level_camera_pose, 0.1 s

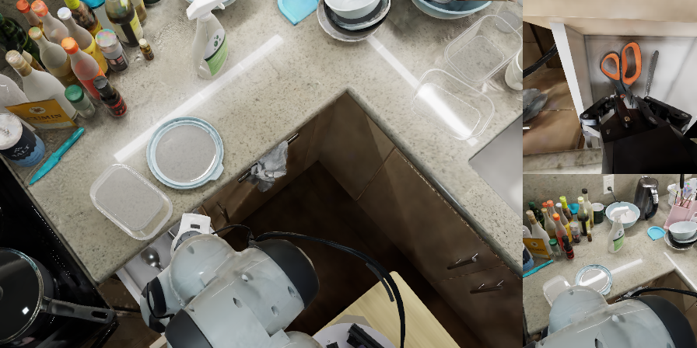R -182 1354 166, -14 99 7, -77 -7 -64, 23. Camera 1258, 0 96 28, 100 0 0
R455839292486599507423493436023

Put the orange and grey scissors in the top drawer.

R452842295481597515424495436000
